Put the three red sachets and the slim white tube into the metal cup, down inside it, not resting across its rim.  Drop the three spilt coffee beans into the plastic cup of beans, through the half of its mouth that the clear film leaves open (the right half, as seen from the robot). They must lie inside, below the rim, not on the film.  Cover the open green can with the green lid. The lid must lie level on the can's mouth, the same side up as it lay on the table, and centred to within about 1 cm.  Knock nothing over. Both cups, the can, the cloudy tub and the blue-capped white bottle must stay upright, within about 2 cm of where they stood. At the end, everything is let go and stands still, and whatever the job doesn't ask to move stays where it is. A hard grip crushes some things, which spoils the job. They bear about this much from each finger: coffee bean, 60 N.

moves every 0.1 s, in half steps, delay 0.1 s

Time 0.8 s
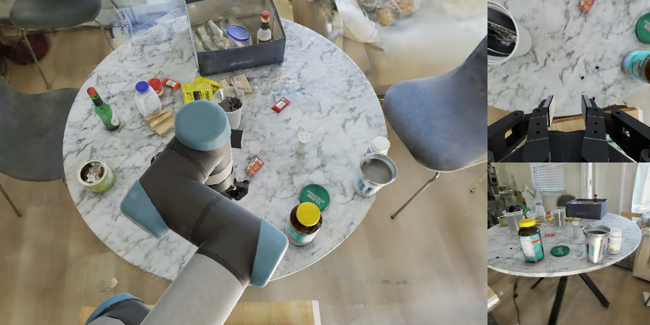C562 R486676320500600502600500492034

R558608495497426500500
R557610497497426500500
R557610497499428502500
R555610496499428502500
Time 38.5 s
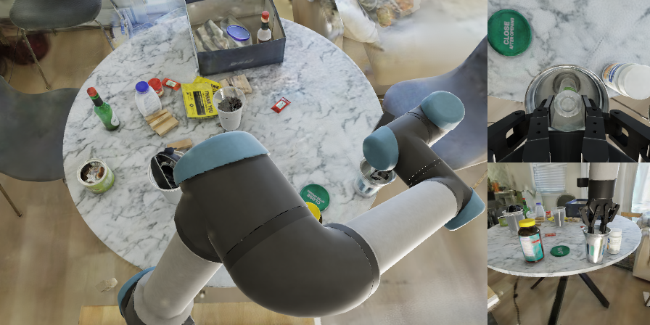C562 R588707353493600505555500584031

R496498502500500500508
R499496502
R499496502
R499496502
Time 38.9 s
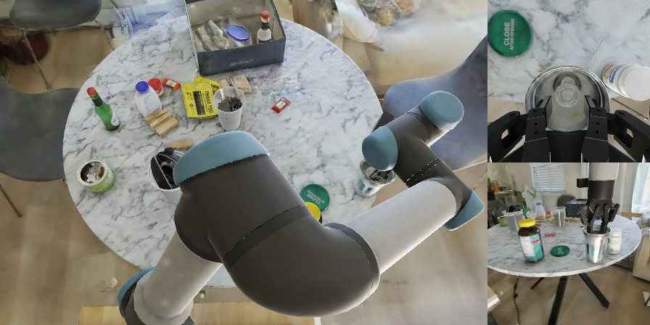C562 R588708353493600505555500583039

R499496502
R500496500
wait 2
R502480501
R502464501
R496440502500502500500
R489430501500506500500
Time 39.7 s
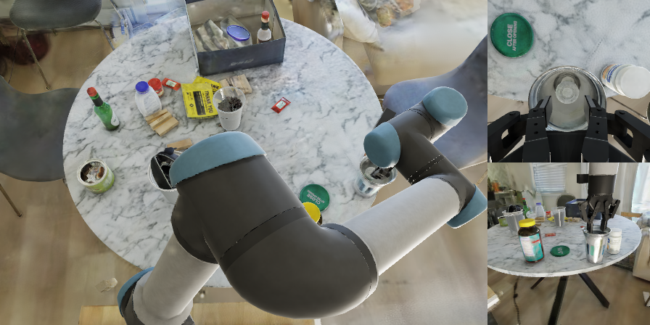C562 R588704353493600505555500584039

R455444508498524499518
R427470513500542497518
R395500518498558496518
R388512518498564496506
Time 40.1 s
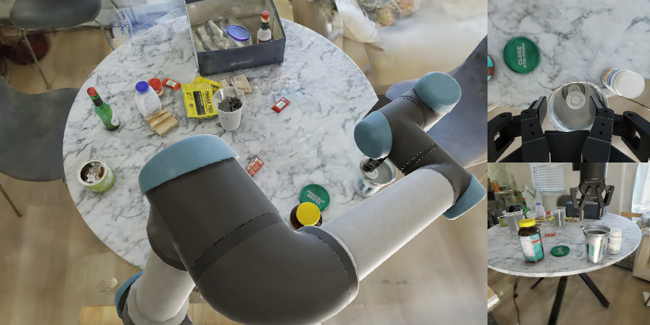C562 R579695355494600505569500573055

R380526518497568497500
R381530517498568499500
R381536517497568500500
R382536518496566499500
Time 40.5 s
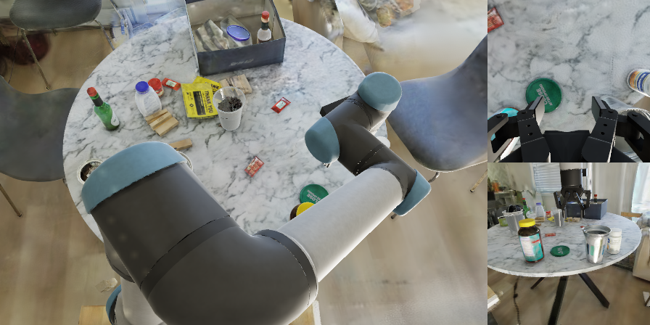C562 R557700358498600505593500538058

R382540518496566499500
R382542518496566499500
R384544517497566500500
R384546517497566500500
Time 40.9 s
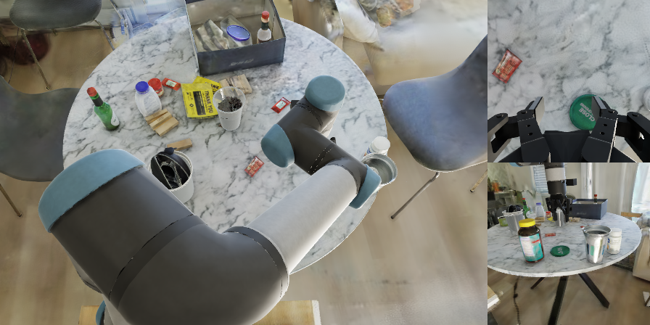C562 R536707361500600503600500496058

R387548516497564500500
R388548515497562500500
R405544513497554500500
R417540510497546500500
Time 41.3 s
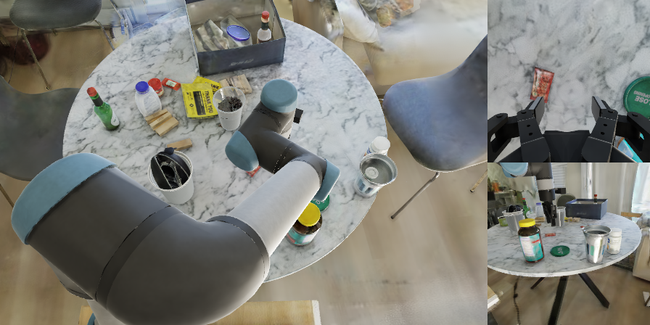C562 R515715364501600501591500457058

R442532508499532502500
R458528504499522502500
R477520502499512502500
R484516500499508502500
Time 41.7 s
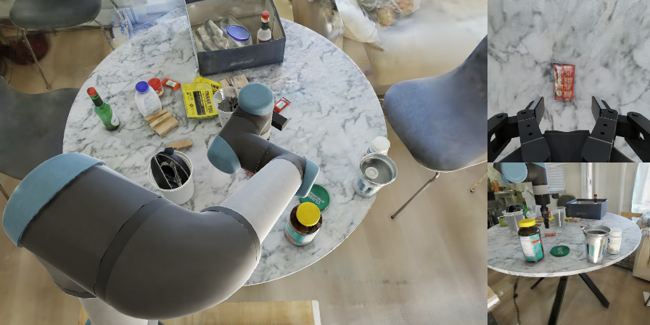C562 R505720366500600501580500440058

R493510499
R497506500
R500506500
R500504500
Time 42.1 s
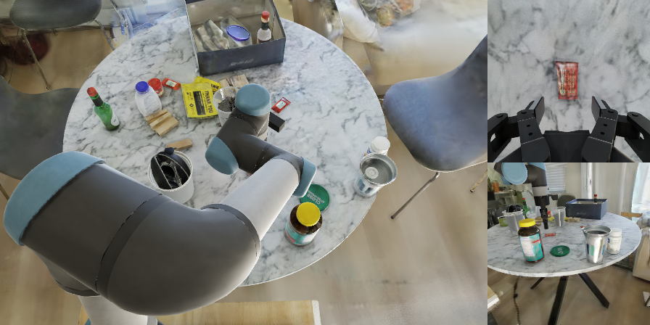C562 R504721366500600500579500438058

hold
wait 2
R502524504
R505544509
R505554507
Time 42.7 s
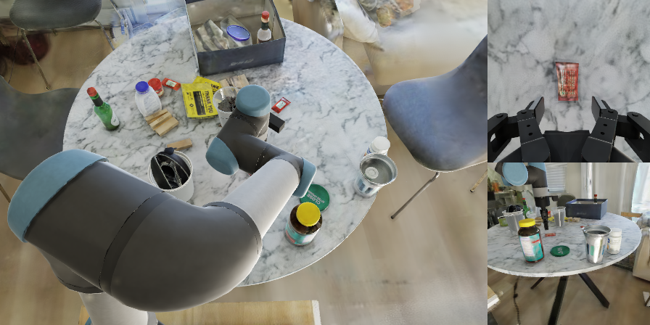C562 R504723367500600500579500438058

R503546503
R500534500
R500524500
R500514500
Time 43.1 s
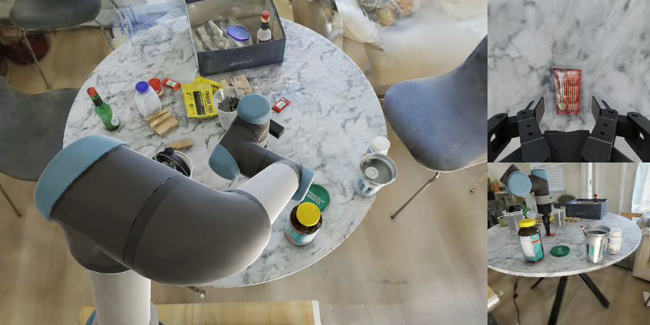C562 R505731367500600500579500438058

R500510497
R500506497
R500504497
hold
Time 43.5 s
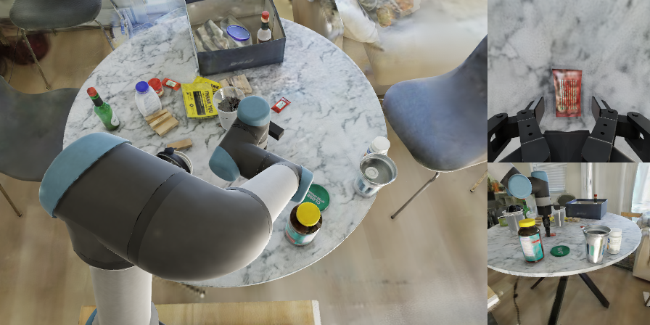C562 R504733367500600500579500438058

hold
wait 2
R500500500500500500460
R500500500500500500460
R500500500500500500460
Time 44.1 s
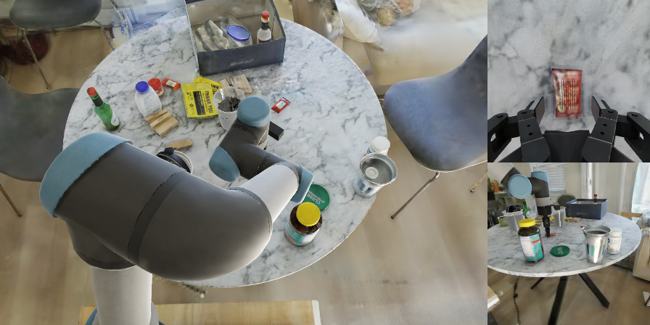C562 R504733367500600500579500438050

R500500500500500500475
R500500500500500500489
R500500500500500500489
R508488499496496502472
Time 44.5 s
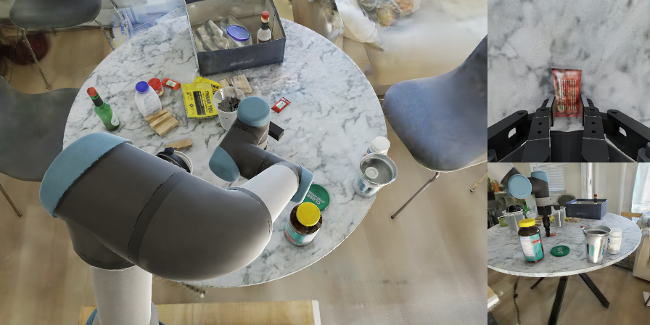C562 R504733367500600500579500438027

R517478498495492503473
R542456493485478509473
R560442489480466512490
R581428486472456516490
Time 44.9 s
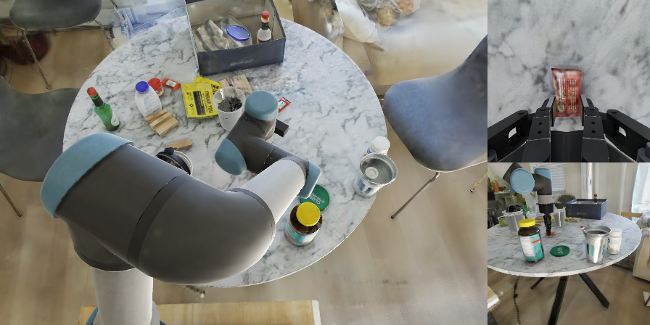C562 R509729366496600494584500445027

R588426484469452516490
R593426483464450512490
R595430484463448511490
R596434483462448505490
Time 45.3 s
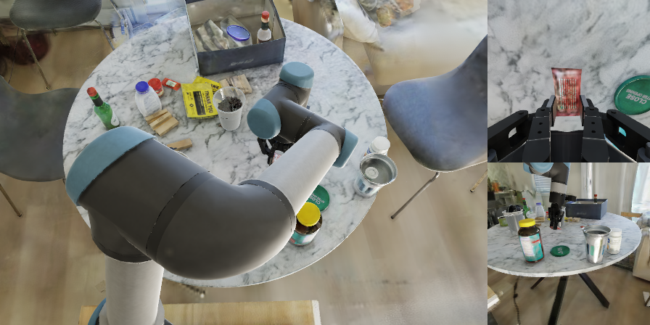C562 R524716363492595471596500473027

R598436481462448505490
R598436481462448500490
R599438482460448499490
R599440482461448494490
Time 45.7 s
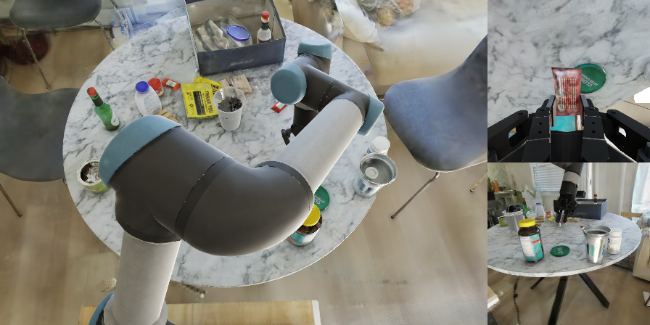C562 R542705359503585448600500506027

R599442482461448491490
R598444484462446487490
R599446485461446484490
R599450485464446481490
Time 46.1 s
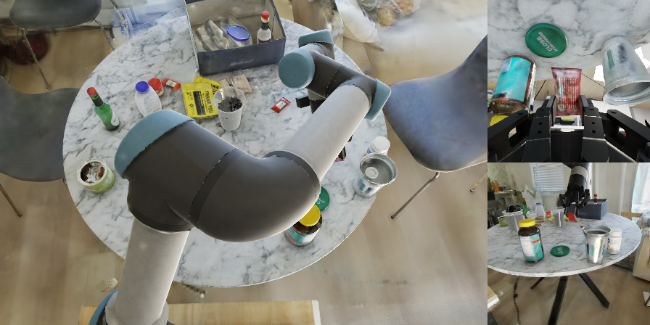C562 R560695356528569433592500539027

R601454486465446480490
R598462487466444475490
R598464487469446472490
R584480485476454473490
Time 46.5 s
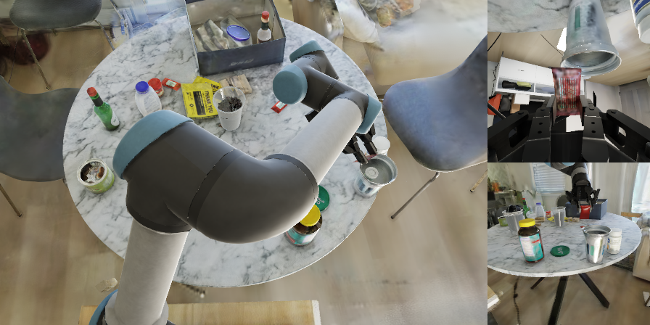C562 R578688353559548436573500568027

R573494487482462478490
R546512491489474486490
R531522494492484491490
R513520497497494495490
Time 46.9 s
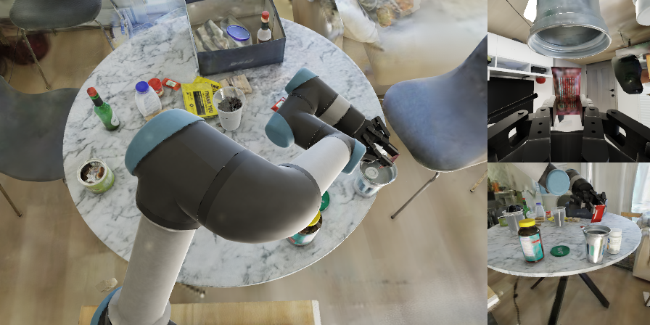C562 R590687351578533447556500583027

R507516498
R501506498
hold
hold
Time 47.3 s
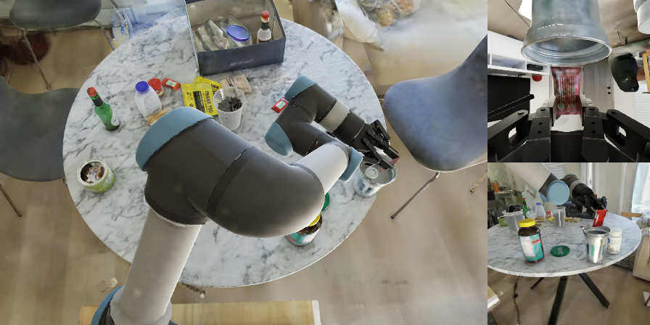C562 R591690351580531448555500584027

hold
R507522495
R515546491
R513556493
R507548495
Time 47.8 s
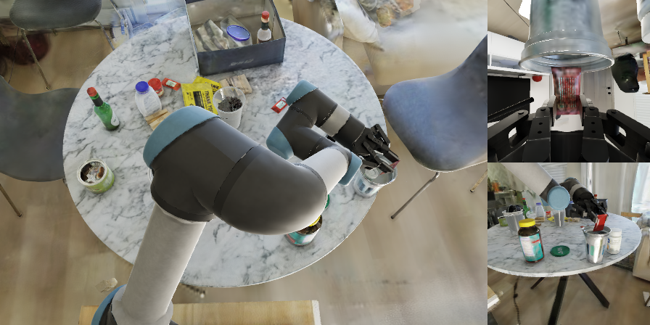C562 R593695350580531448555500584027

R500532500
R500524500
R500514500
R500510500
